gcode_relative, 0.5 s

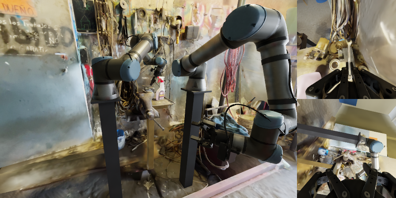R -312 -68 59, 79 61 0, -12 16 98, 88. L 591 -181 136, 11 48 -87, 97 -23 0, 9. Camera -775 323 394, 91 -31 -29, -33 -95 0

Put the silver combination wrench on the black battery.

T2 G91 G1 X0.2 Y-0.5 Z-1.3 A0.2 B-0.2 C0.8 S0.2
